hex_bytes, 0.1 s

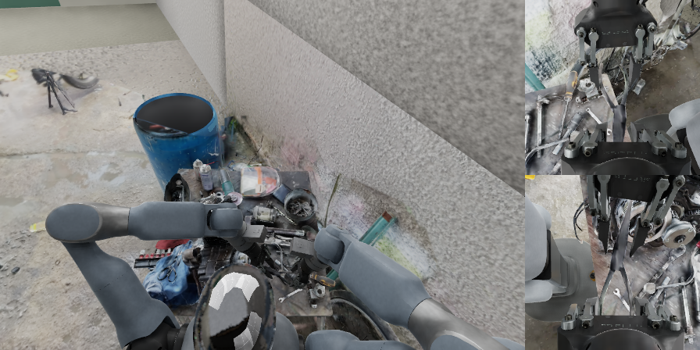R 132 894 314, -24 97 4, 17 0 99, 49. L 62 884 330, 49 85 -18, -30 -3 -95, 33. Camera 1197, 2 75 66, 100 -3 0

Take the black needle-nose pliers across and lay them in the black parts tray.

800800800800800800EF17F67FC7FF7FE7F5802FFF
